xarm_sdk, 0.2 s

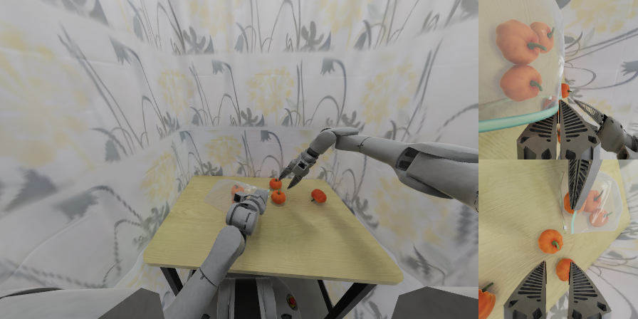R 512 -241 106, 25 33 -91, 56 72 41, 58. L 417 -110 105, 81 -39 -45, 40 -21 89, 3. Base. Camera -126 24 593, 89 0 -46, 0 -100 -1
right.set_servo_cartesian([511.5, -240.6, 105.5, 155.5, -0.5, 142.4])
right.set_gripper_position(411)
left.set_servo_cartesian([416.9, -110.2, 105.0, 116.7, -0.9, 63.9])
left.set_gripper_position(24)
base.move(0.0, 0.0, 0.0)

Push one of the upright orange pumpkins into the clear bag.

right.set_servo_cartesian([511.4, -241.0, 105.2, 155.5, -0.5, 142.4])
right.set_gripper_position(416)
left.set_servo_cartesian([418.8, -109.3, 113.3, 116.6, -0.2, 63.5])
left.set_gripper_position(0)
base.move(-0.1, -0.1, 0.0)
